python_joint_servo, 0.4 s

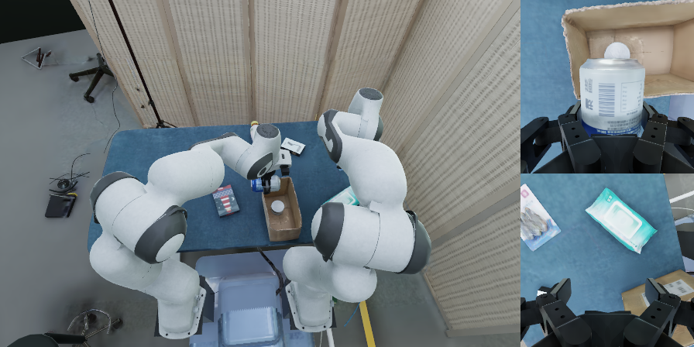R joints -9 -18 -9 -137 -3 119 47, 424 -390 304, 0 1 -100, -95 31 0, 85. L joints -22 -3 -21 -134 -2 131 1, 364 -90 220, 0 0 -100, -100 -4 0, 61. Camera -197 -32 1198, 53 -4 -85, -4 -100 1
right.servo_j([-0.158, -0.312, -0.158, -2.383, -0.044, 2.075, 0.820])
right.gripper.move(0.085)
left.servo_j([-0.383, -0.054, -0.367, -2.342, -0.029, 2.292, 0.014])
left.gripper.move(0.061)

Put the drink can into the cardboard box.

left.servo_j([-0.441, 0.020, -0.436, -2.262, 0.008, 2.280, -0.202])
left.gripper.move(0.021)
